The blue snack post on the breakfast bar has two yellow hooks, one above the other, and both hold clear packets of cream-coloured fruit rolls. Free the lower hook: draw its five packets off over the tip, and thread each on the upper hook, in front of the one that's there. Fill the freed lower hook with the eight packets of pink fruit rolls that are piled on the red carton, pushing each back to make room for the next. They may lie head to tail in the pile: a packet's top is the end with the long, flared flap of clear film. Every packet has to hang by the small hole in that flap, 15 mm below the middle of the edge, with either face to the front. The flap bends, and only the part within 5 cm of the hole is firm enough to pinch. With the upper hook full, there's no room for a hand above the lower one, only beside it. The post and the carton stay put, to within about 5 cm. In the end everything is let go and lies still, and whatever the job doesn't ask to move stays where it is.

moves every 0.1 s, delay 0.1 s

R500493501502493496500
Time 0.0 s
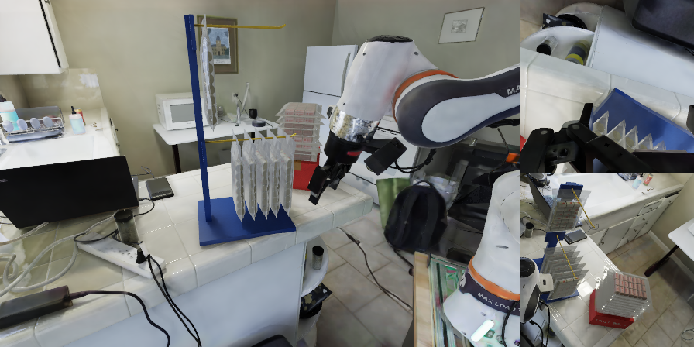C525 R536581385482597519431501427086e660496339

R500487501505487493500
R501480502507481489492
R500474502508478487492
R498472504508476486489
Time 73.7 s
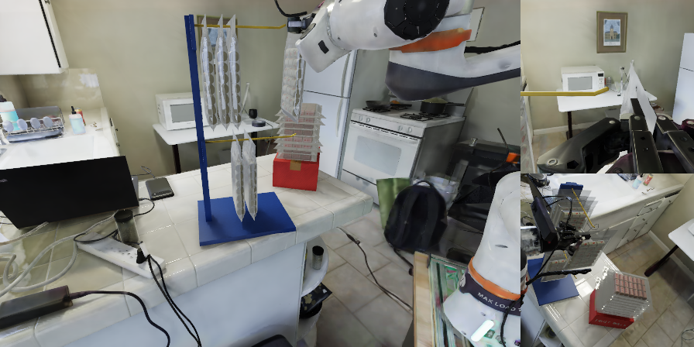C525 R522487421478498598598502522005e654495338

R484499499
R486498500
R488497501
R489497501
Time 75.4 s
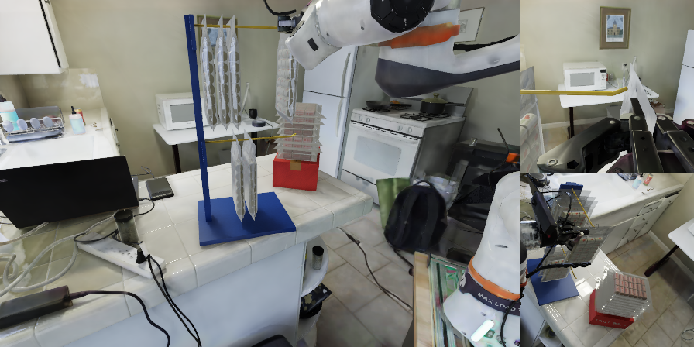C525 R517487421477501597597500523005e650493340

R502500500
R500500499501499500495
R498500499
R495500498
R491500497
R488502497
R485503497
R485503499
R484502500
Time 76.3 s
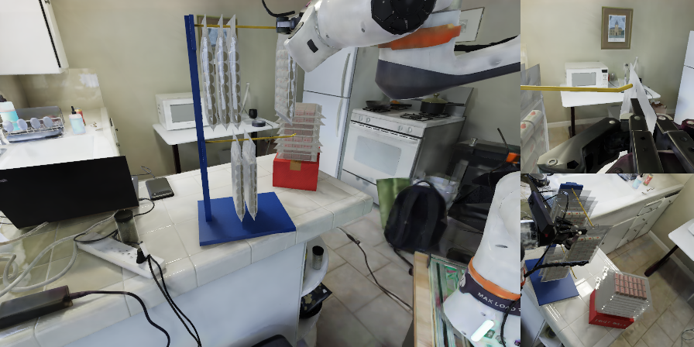C525 R515488419477501597597500523005e650493340

R483502501
R480502500
R479503499
R477502498
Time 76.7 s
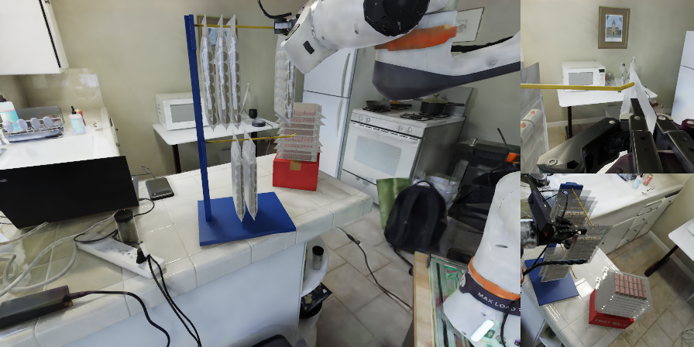C525 R515488419479501598598499521005e648493341

R475502497
R475503497501497501495
R476503497501497501495
R478504497501496501495
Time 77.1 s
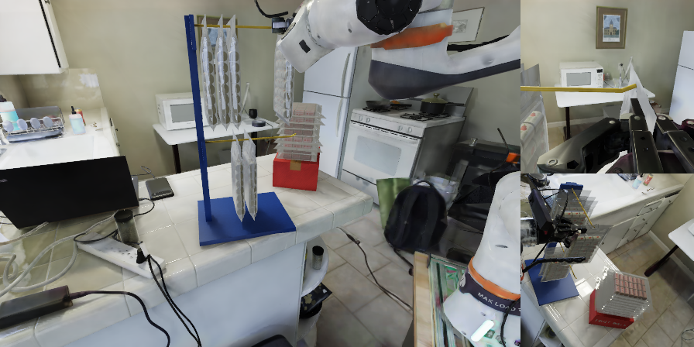C525 R514488419479501598598499521005e647493342

R481504497501497501495
R484503498501497501495
R487501499501497501495
R489500499
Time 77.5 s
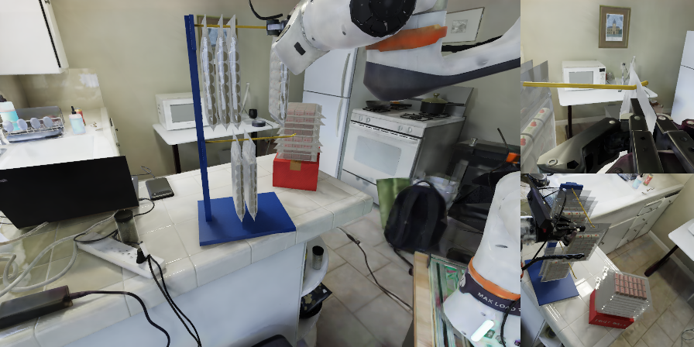C525 R511489419478501598598498522005e645492342

R492499500
R495499501
R498499502
R501499502
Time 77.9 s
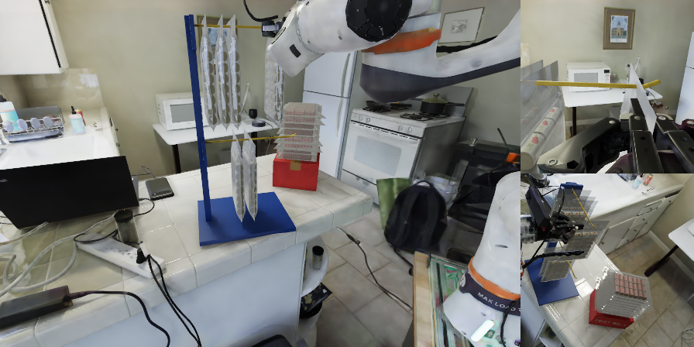C525 R508489418476500597597499524005e644492343

R502499503
R503499503
R503499502
R502499501
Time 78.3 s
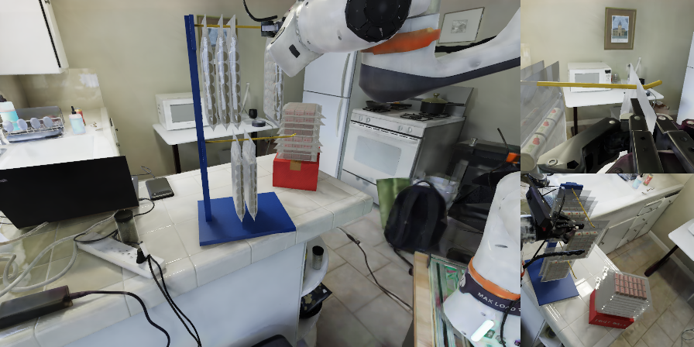C525 R508489418476500597597499524005e643492343

R502499500
R502499500
R502499500
R502499500
R502499500
R502499500
R499499499
R495500498
R486500496
R477501494
R467502493
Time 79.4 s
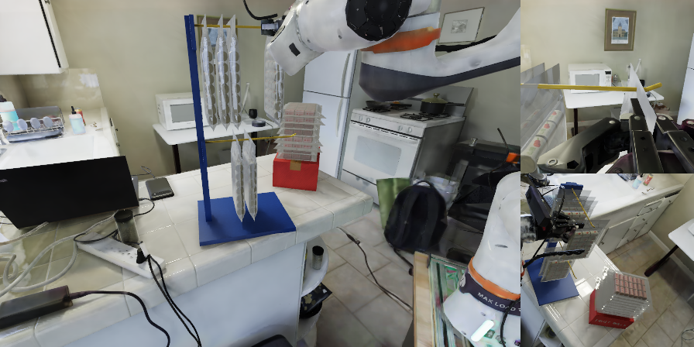C525 R508489418476499597597500524005e643492343

R463503492
R464504493
R471504494
R475503496
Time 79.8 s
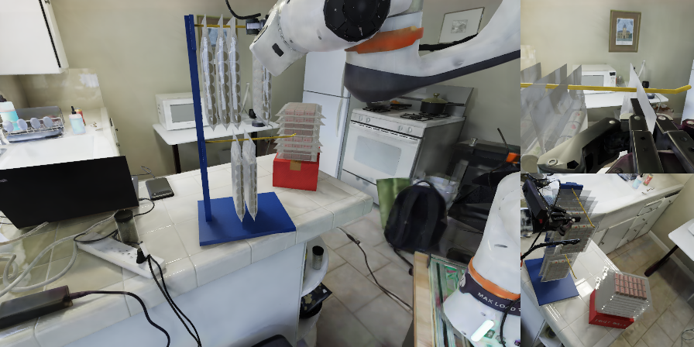C525 R499489416474499597597499526005e637491346

R480502496
R483502497
R485503498
R486503498
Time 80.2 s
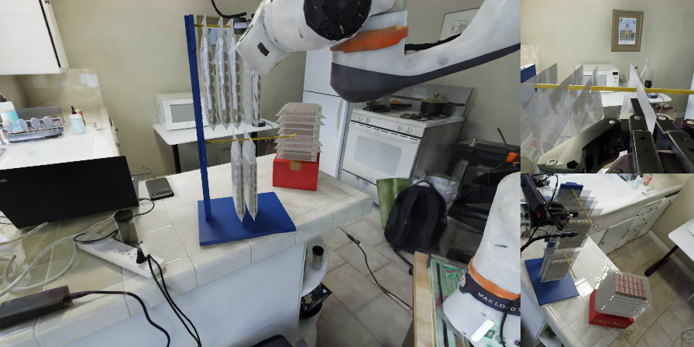C525 R494489415474499597597499526005e631491349

R489504498
R489504498
R489504498
R491504498
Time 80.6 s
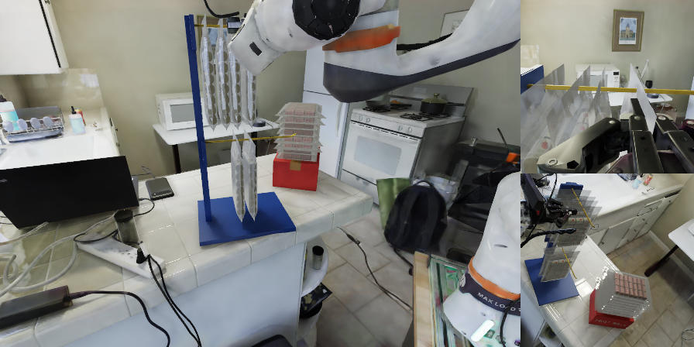C525 R491488414474499597597500526005e629491350

R493504498
R495504499
R497504499
R498504498
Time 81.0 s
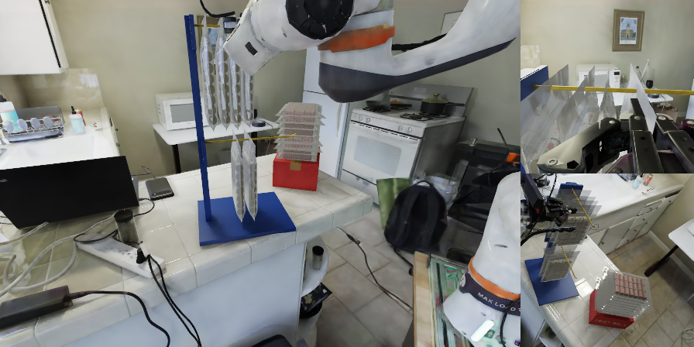C525 R490488414474499597597500526005e627491351

R498504498499502500514
R497504498499502500511
R497503499499501500510
R498506499
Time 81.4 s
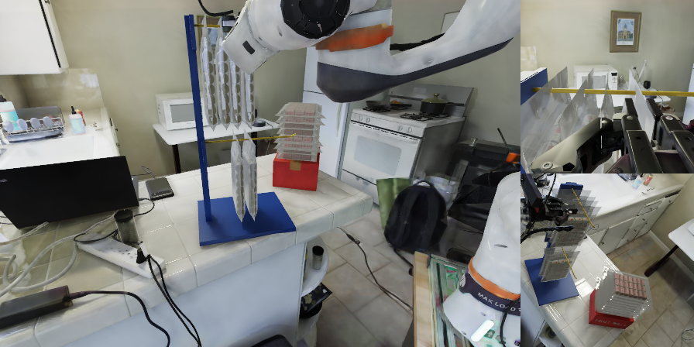C525 R490487414476499597597500524017e626491352

R498508499
R499507499
R500505499
R501503499
